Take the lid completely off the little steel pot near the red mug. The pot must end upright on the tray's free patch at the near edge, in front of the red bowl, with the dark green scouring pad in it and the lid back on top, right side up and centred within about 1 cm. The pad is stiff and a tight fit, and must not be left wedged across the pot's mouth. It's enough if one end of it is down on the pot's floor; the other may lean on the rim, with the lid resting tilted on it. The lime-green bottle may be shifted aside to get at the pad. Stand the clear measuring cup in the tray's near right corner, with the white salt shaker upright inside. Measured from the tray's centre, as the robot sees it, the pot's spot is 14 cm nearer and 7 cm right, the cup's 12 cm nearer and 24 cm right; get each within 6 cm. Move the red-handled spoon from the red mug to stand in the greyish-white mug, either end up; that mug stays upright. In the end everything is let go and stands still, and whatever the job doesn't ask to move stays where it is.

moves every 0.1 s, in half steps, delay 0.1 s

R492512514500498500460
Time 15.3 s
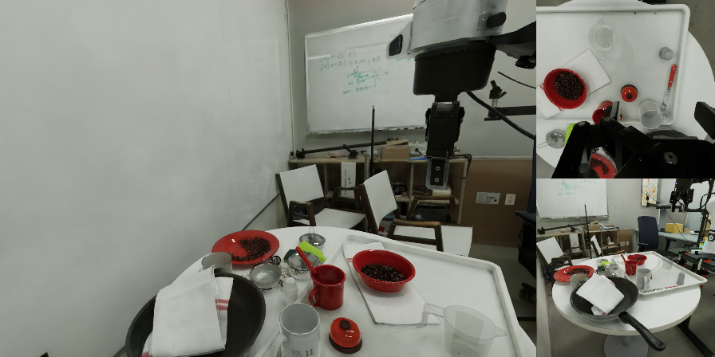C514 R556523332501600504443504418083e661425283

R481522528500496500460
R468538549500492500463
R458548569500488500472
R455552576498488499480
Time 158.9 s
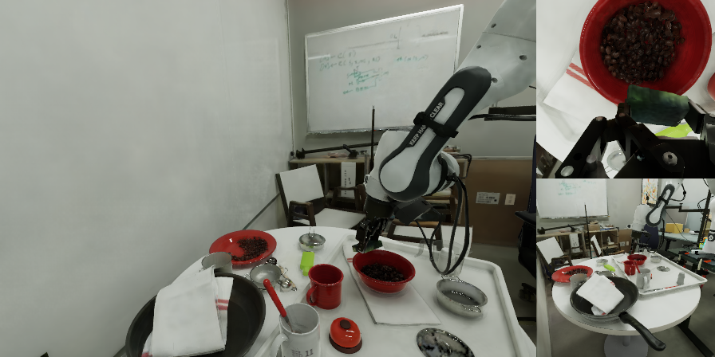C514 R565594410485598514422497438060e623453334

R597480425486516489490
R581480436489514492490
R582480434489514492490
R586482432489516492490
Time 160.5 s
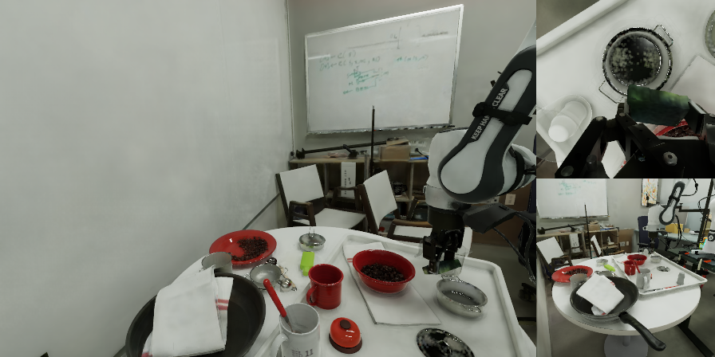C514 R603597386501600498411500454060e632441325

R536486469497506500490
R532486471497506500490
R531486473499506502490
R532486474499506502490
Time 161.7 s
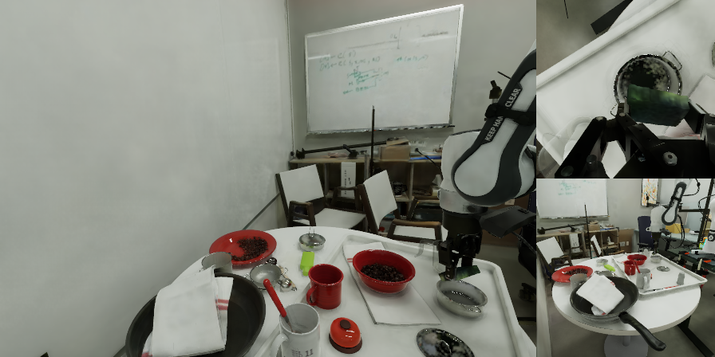C514 R610598381503600495410500457060e634440324

R511484488
R506488492
R502492497
hold
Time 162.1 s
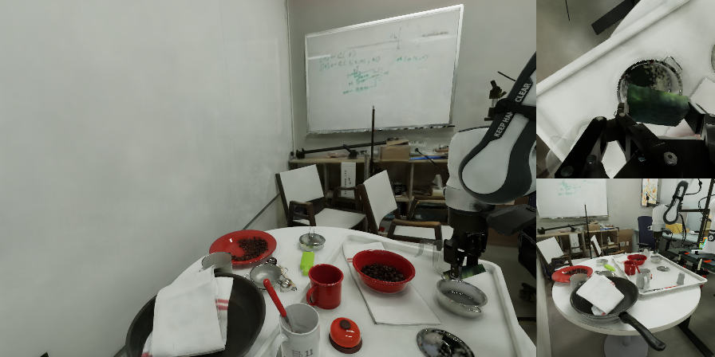C514 R611596380502600496409500458060e636438322

hold
R498504503
R498506503
R498506503
R498506503
R498506503
R498506503
R498506503
R498506503
R498504503
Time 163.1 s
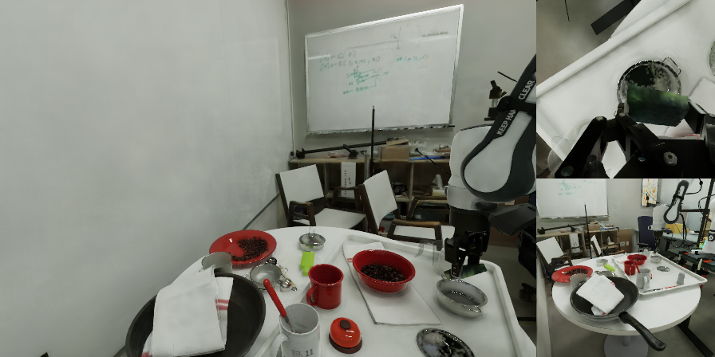C514 R611596379502600496409500458060e636438322

R498502503
R499502504
hold
hold
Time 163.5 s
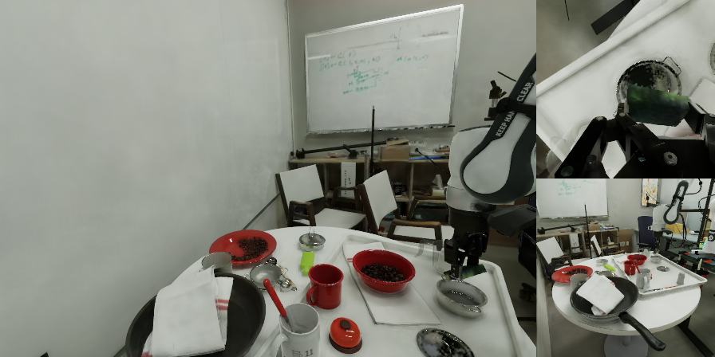C514 R611596379502600496409500458060e636438322

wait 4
R501514496
R503528492497500500490
R503540492
R501546496
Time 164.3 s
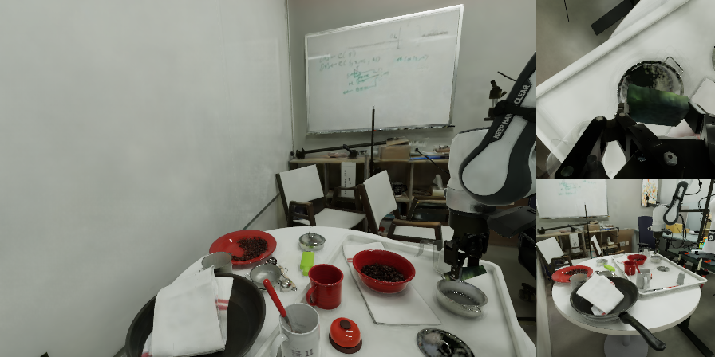C514 R612598379502600495409500459060e635439323

R498544499
R496538502
R496532502
R496526502
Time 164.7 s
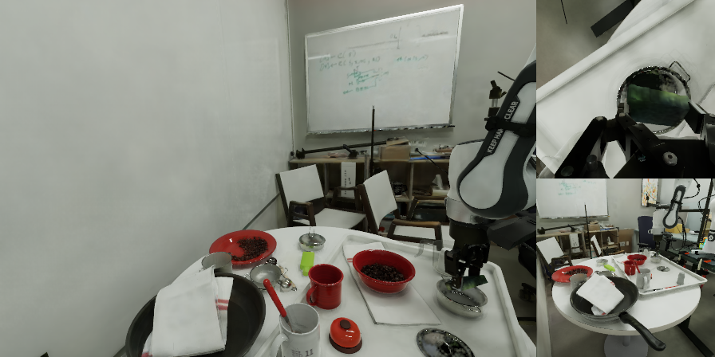C514 R612604379503600495408501460060e632443327

R496522502
R496522502
R494520501
R494514501
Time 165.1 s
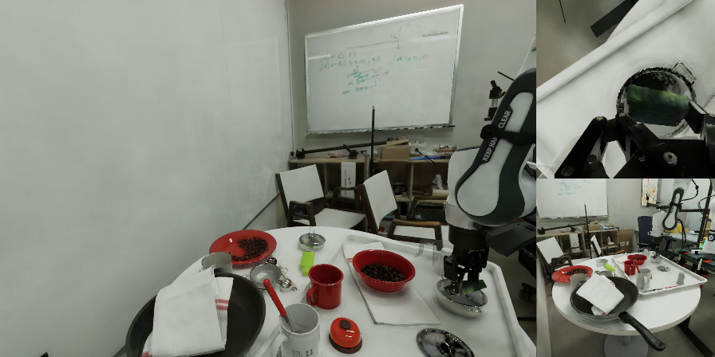C514 R612607379503600495408501460060e631445329

R494508501
R494504501
R496500499
hold
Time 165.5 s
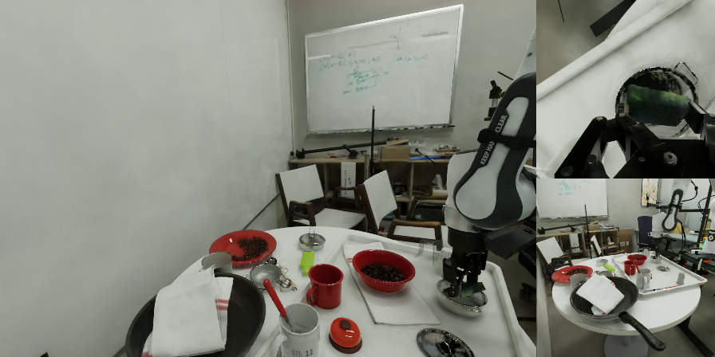C514 R612609379503600495409500459060e631446331

hold
hold
hold
hold
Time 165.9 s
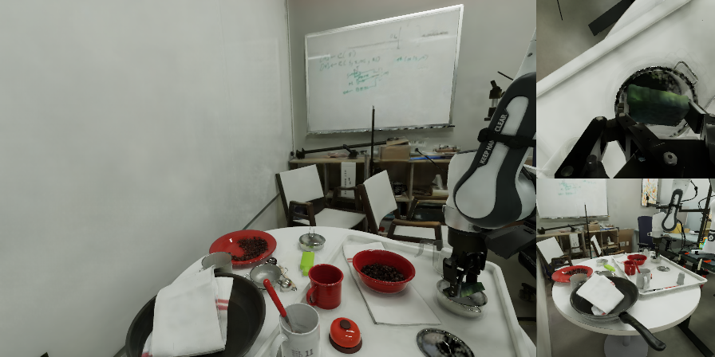C514 R612609379502600495409499458060e632446331

hold
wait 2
R500500500501500498520
R500500500501500498520
R501500498501500498520
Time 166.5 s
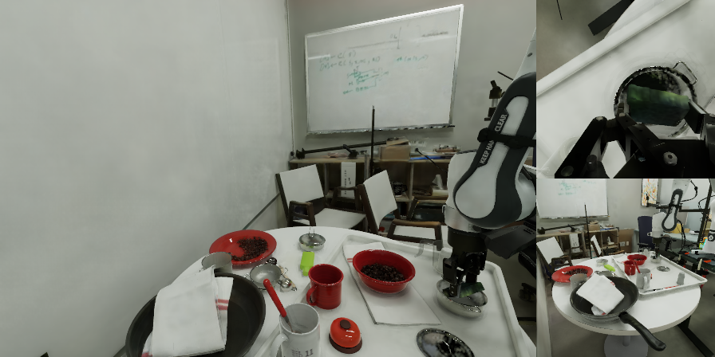C514 R612609379502600495409499458062e632446331

R501500498501500498515
R501500498500500500507
hold
hold
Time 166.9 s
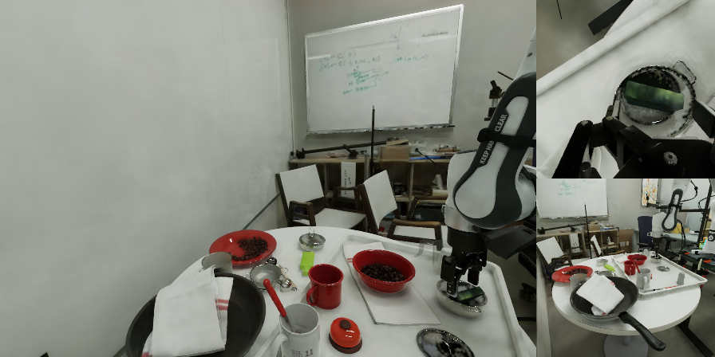C514 R611609379502600495409499458080e631446331

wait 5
R503480500
R502460501
R485436486501504498460
R468416466503506500460
R447430440502508501460
R435450423502508501461
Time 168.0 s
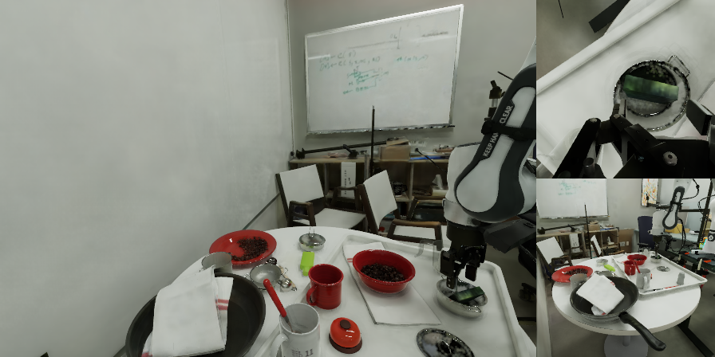C514 R609603379501600497408500460064e631443327

R436472416502510501470
R436492419502510501479
R434502425503508500487
R431506428502508501500
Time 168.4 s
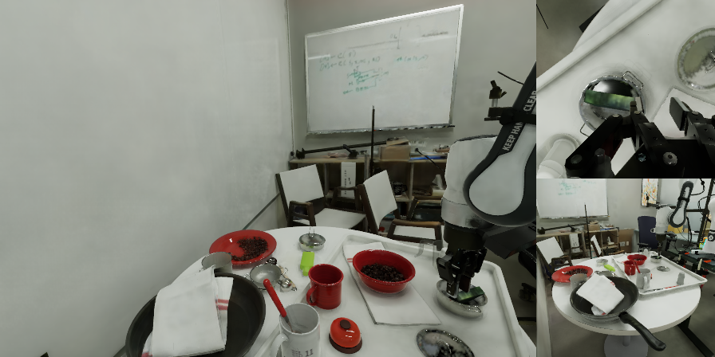C514 R599600368501600499407500464032e630439319

R450504450502506501500
R454508455
R459510461
R459514464
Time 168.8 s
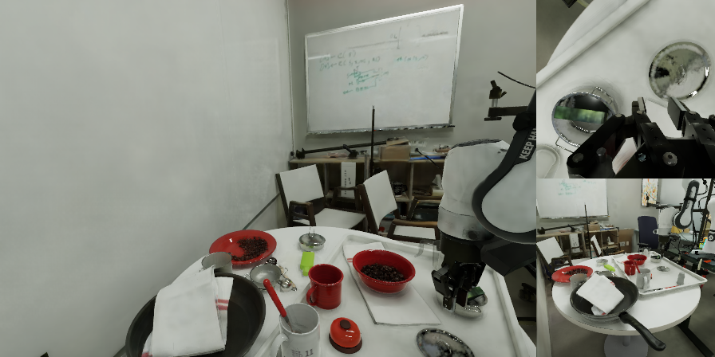C514 R592601360500600500406500465030e626439315

R459514464
R463514469
R471512478
R473510482
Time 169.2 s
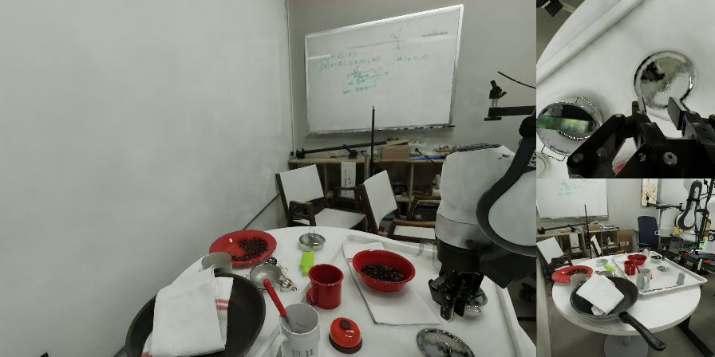C514 R587602355500600500406500465030e624440314

R475510486
R475510486
R472510487
R471510485
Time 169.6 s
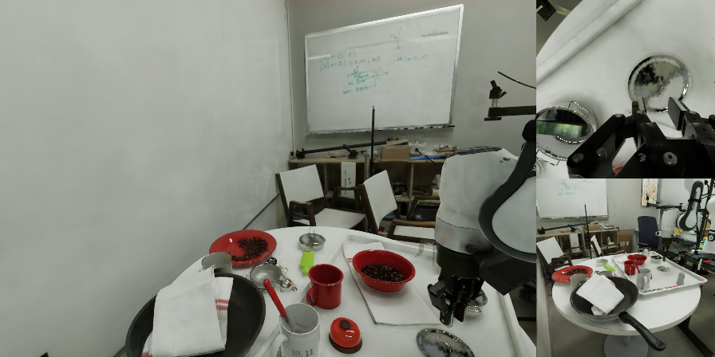C514 R586603353500600500406500466030e622441313

R471510485
R474508491
R478508496
R480506500
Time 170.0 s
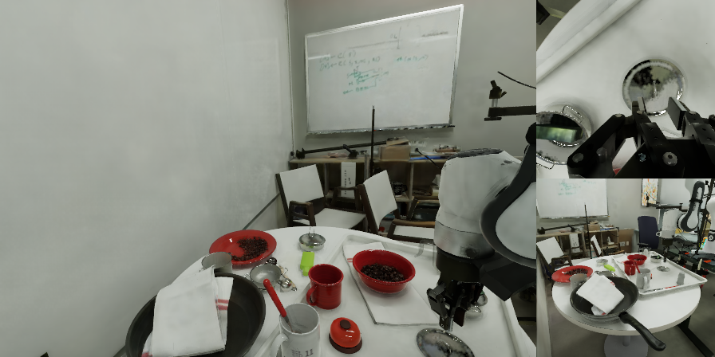C514 R584603351500600500406500466030e621441313

R482506501
R482506501
R483506500
R486506499
R491504498
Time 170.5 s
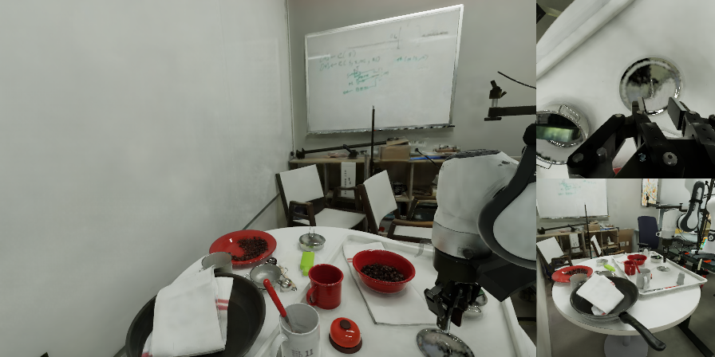C514 R583603351500600500406500466030e621441313

R496502499
hold
hold
hold
